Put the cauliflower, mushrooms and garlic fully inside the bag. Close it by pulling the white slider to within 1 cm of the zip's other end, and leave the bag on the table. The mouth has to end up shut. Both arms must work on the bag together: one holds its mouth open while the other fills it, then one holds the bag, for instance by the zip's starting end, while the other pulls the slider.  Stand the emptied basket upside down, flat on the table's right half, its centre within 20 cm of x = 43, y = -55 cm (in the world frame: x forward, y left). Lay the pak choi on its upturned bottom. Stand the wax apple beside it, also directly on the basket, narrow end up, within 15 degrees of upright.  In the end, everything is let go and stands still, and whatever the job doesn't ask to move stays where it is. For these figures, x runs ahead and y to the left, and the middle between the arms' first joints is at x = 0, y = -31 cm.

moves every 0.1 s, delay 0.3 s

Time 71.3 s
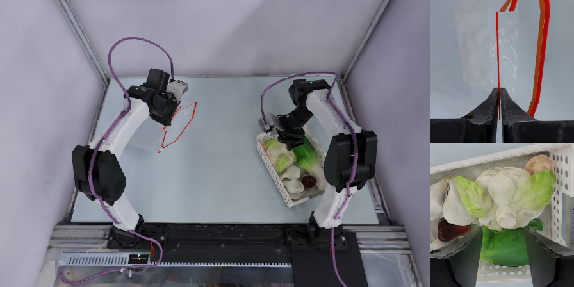C560 R556712370463591484481510598048 L451701388517588545587508451002

hold
hold
hold
hold
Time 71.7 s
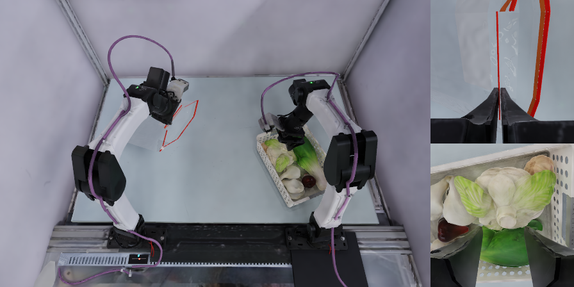C560 R556712370463591484481510598048 L452700389518587546587508451002

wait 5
R500511501 L498497500497499495499
R500520502 L498494500494499490499
R500520502 L499493500494499489499
R499520504 L500491500493500486499
R499519506 L502491498491500484499
R499519505 L504492497491501484499
